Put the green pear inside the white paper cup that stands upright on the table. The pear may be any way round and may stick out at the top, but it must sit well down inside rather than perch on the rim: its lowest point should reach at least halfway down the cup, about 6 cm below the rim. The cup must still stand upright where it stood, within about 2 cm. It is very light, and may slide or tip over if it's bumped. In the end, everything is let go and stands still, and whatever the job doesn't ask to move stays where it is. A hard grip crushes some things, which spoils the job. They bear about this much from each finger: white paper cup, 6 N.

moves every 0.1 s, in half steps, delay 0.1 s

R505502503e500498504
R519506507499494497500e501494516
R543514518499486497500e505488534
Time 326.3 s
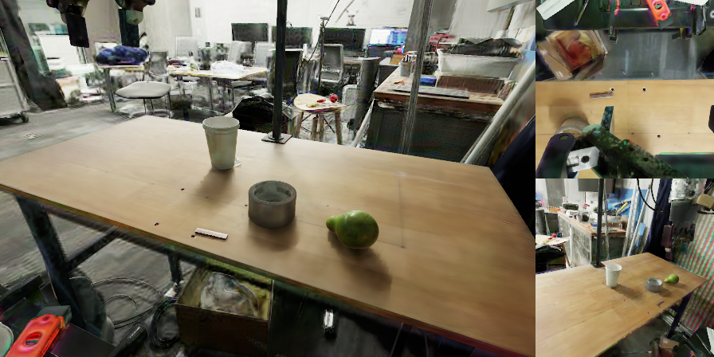C527 R449512348498599485408504540082e400435250

R570522530498474495500e509482556
R601532536495464493500e517478581
R626540545493456492500e526474603
R643550549491448491500e540474619
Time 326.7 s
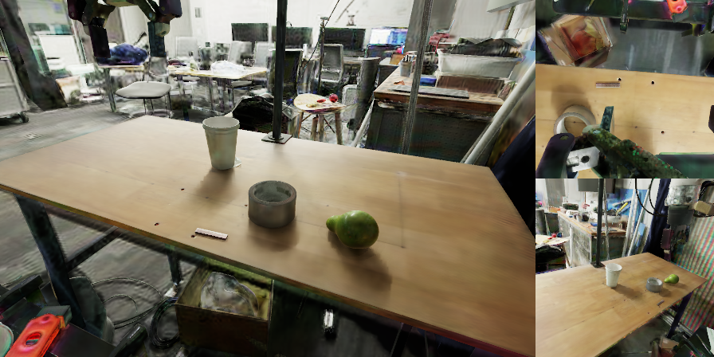C527 R457516351501599485404505529082e401433256

R658560552488442494500e554478631
R666572550487436495500e570486635
R670582545485432499500e583494635
R671590539484430501500e596504628
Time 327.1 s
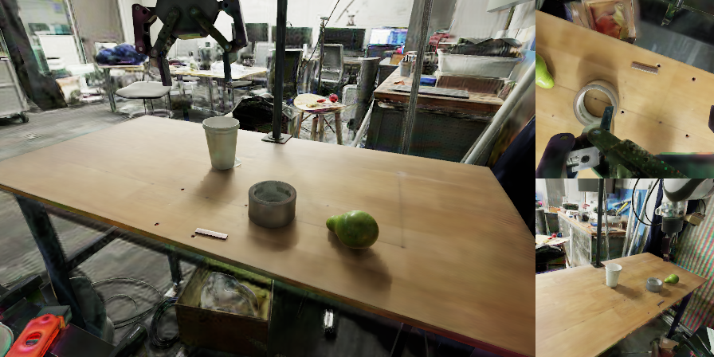C527 R478526357509598483400509501082e407430271

R668596533485428503500e606514618
R660600526487430504500e610522604
R649600521487432507500e609530590
R638598512489436508500e605534576
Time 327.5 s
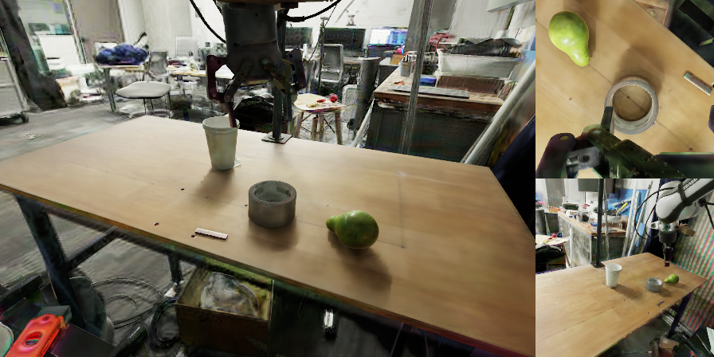C527 R501541360514597481406507466082e421432287

R622588509492442507500e598536559
R602576508495450506500e587534545
R579558509497460505500e570530530
R555536511498472504500e548522520
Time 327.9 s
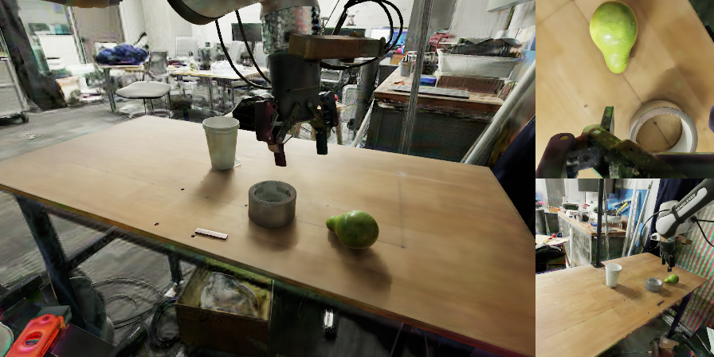C527 R517555359515597480418501442082e433436295

R536516514500482500500e528514512
R522500514501488498500
R517494511501492498500
R514492507501494498500
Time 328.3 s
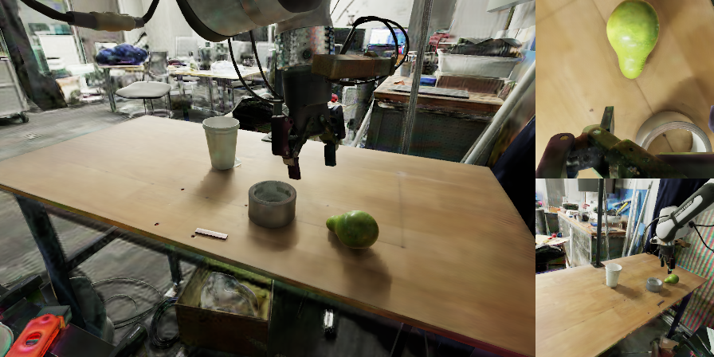C527 R521560360514597481423499436082e438438298

R512492506
R513494505
R512496504
R508498502
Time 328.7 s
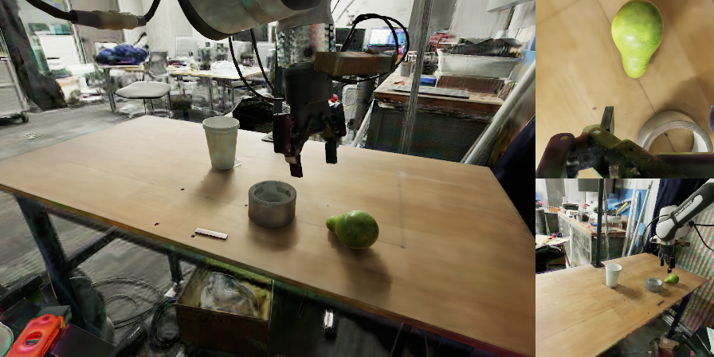C527 R522559360515597482424500435082e438438298

R505500503
hold
hold
hold
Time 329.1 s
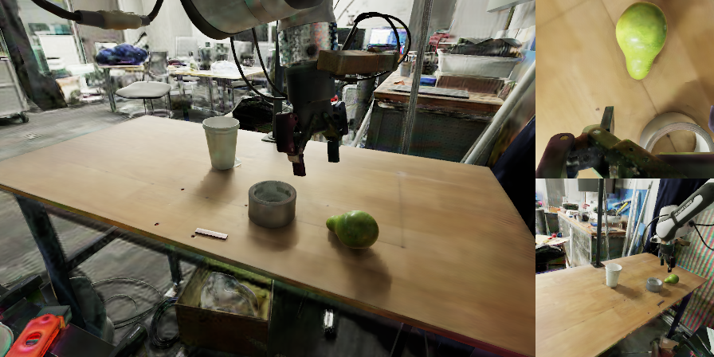C527 R523558361516597482425500434082e439438298

hold
hold
hold
R514520489500502500488
R531540480500506500488
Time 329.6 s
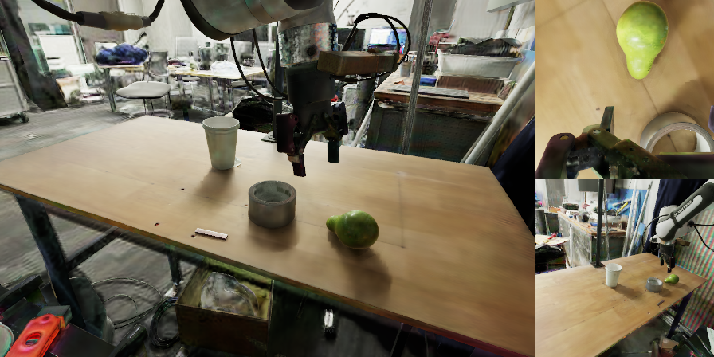C527 R523559361516597482425500434081e439438298

R543560473500508500491
R552572468500510500500
R544584476498510499500
R532590481498508499500
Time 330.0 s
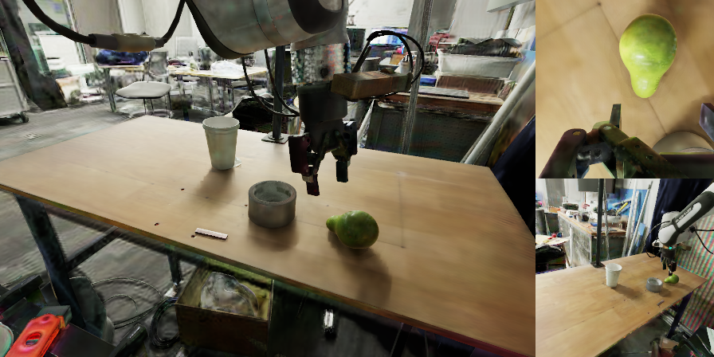C527 R528566357515597482424500436070e444441299

R522586489498506499500
R513570493
R512552495501506498500
R509526496499506497500
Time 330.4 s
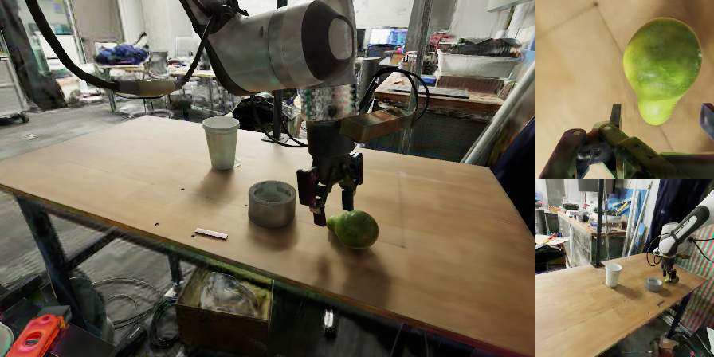C527 R531579354514597481423499436070e451446302

R506510497500506496500
R505500498500506496460
R503496499499506497460
R502498496499506497460
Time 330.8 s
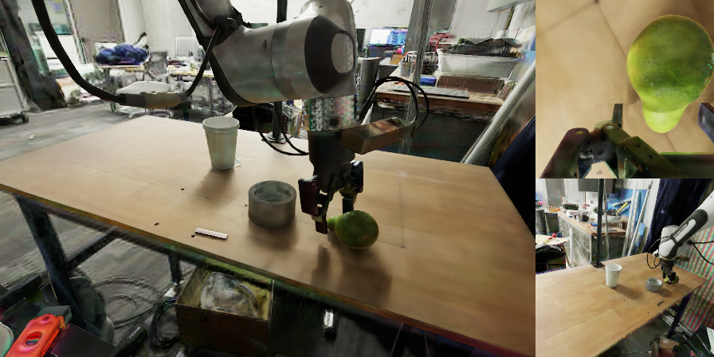C527 R532582354514597482423499436062e453447303

R502498496499506497460
R500498496499504497460
R499498497498502499460
R498498499498502499465
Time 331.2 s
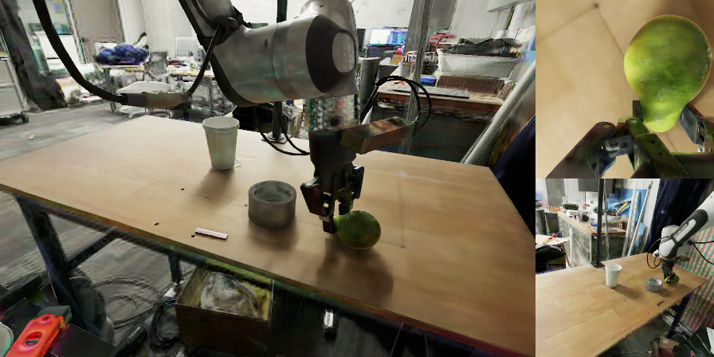C527 R533581354515597481422500438036e453447303

R498498499500500500465
R496498498500500500466
hold
hold
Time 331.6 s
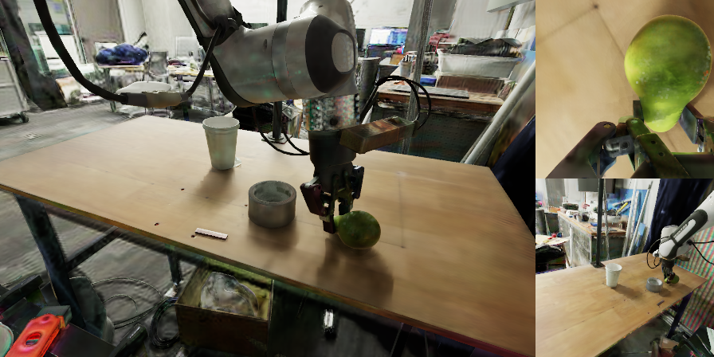C527 R533581354515597481422500438035e452447303

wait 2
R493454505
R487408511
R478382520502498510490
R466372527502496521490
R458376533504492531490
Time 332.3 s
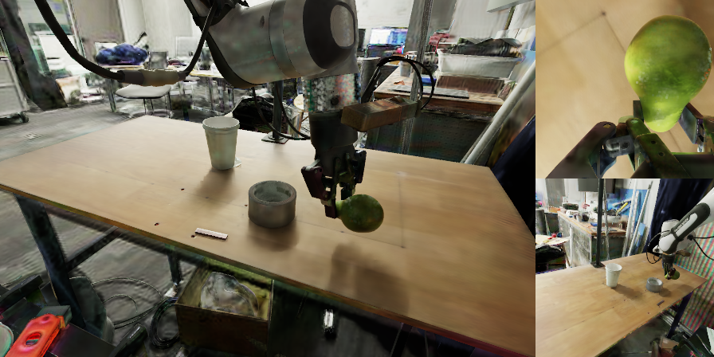C527 R532572356515597481421500438033e449444301

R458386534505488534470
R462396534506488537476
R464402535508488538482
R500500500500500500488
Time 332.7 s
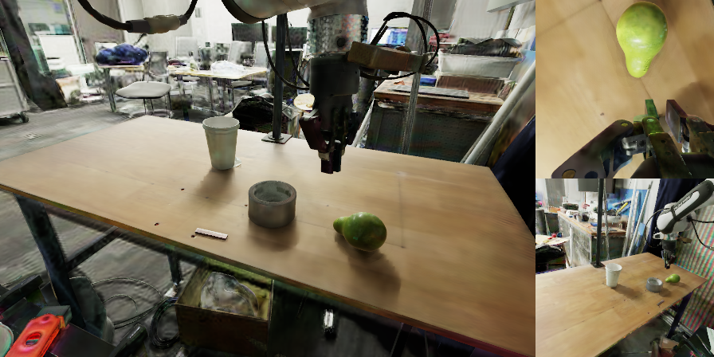C527 R527554360504598482424491436010e444441299

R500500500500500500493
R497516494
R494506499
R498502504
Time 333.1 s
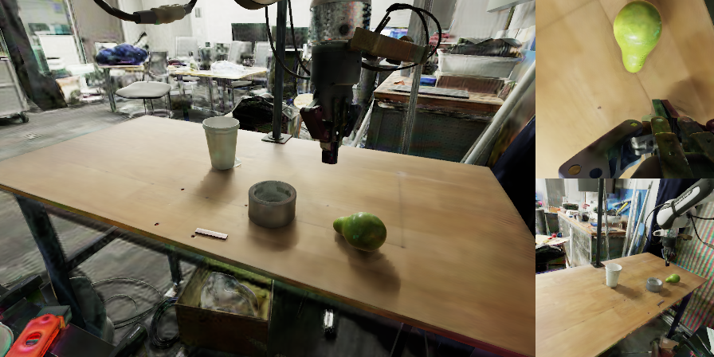C527 R527552360502598482424490436001e443440299

R498502504
R509518496501504494540
R522534489500508487540
R532548481499512479540
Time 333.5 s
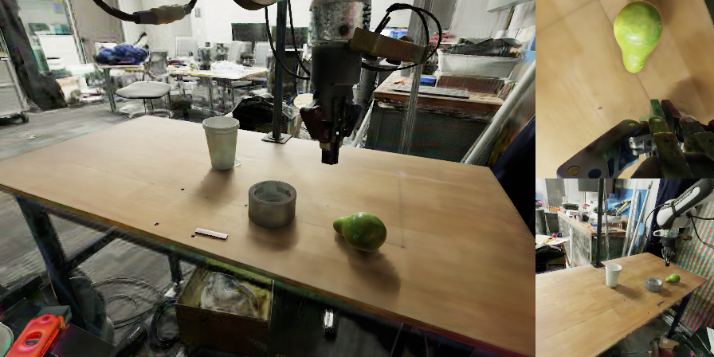C527 R527553360504598482423491436008e443440299

R538558475499514477540
R530576477499510484540
R523588482500506491540
R514580489502502496533
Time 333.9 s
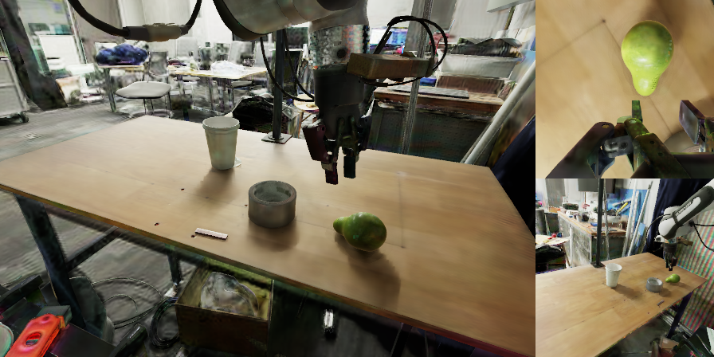C527 R532561356512597480419498441041e445441299

R513576493501500498525
R512566495501500498516
R512558495501500498508
R511550497
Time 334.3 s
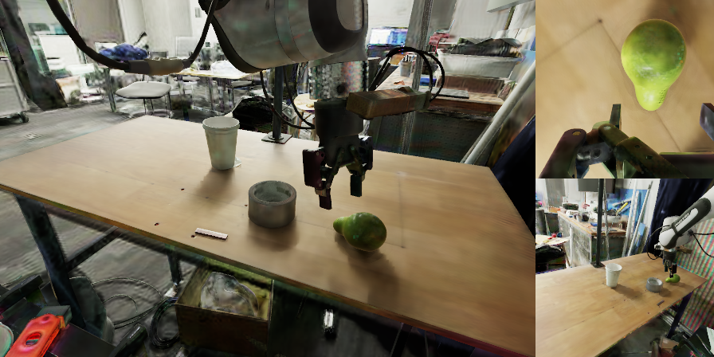C527 R533570355513597480419499441070e449444301

R509542496
R508536497
R507528499
R507526499
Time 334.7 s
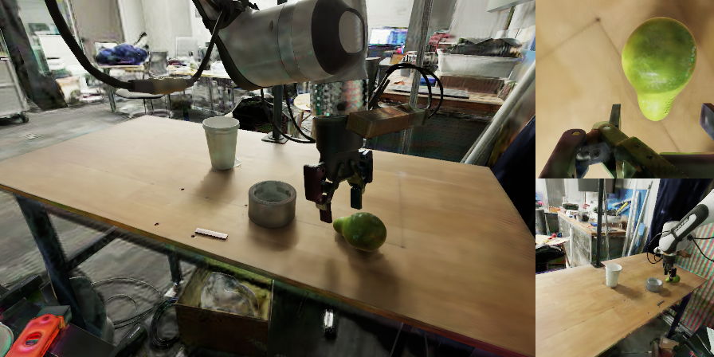C527 R534577354513597480419499441070e452446302

R507526499
R508526497
R508526497
R505520498
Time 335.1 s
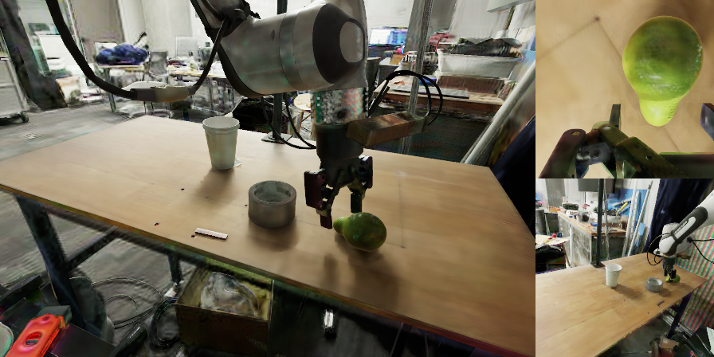C527 R534579353513597480419499441070e453447303

R504516500
R504510500
R504508500
R504508500
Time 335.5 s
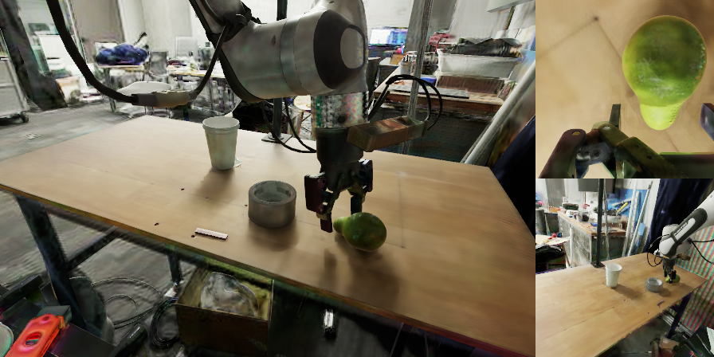C527 R535580353513597480419499441070e453448303

R504508500
R504508502
R502506501
R502504501
hold
